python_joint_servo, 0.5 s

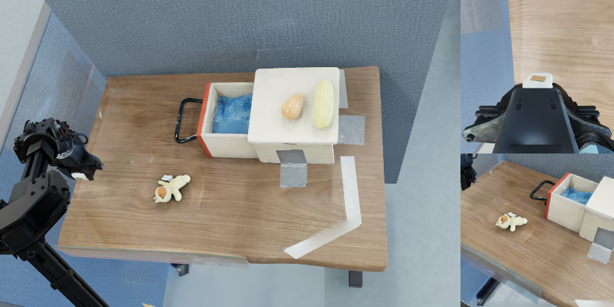R joints 37 28 3 12 54 26, 297 242 63, -1 16 -99, 5 -99 -16, 31. Camera 12 -250 767, 42 26 -87, 15 -97 -21
arm.servo_j([0.653, 0.493, 0.049, 0.205, 0.934, 0.460])
arm.gripper.move(0.031)

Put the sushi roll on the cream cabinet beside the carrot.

arm.servo_j([0.476, 0.366, 0.136, 0.182, 0.963, 0.565])
arm.gripper.move(0.024)
